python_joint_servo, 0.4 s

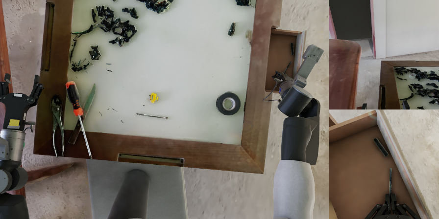R joints 13 47 -12 -58 73 44 -28, 435 -588 -43, 32 -29 -90, -58 -81 5, 2. L joints 21 9 0 -120 -7 23 -6, 472 216 188, 96 -14 -25, -14 -99 0, 70. Camera 379 -132 965, -3 -3 -100, -9 -100 3
right.servo_j([0.225, 0.827, -0.203, -1.017, 1.280, 0.771, -0.493])
right.gripper.move(0.002)
left.servo_j([0.364, 0.158, -0.004, -2.100, -0.124, 0.403, -0.100])
left.gripper.move(0.070)

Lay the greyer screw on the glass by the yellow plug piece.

right.servo_j([0.137, 0.873, -0.083, -1.208, 1.411, 0.871, -0.657])
right.gripper.move(0.000)
